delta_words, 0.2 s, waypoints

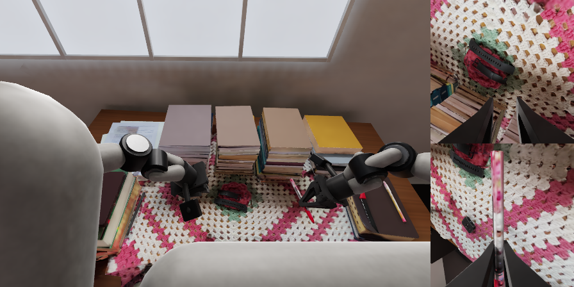R 249 540 292, -57 82 4, 82 57 10, 8. L -33 538 328, 41 90 12, -90 43 -13, 23. Base. Camera 672, 0 72 69, 100 0 0

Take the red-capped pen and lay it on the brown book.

R right 16 up 2 away 1 cw 1 tipright 2 close 8 L left 11 down 4 cw 1 tipleft 3 close 3 B500500500
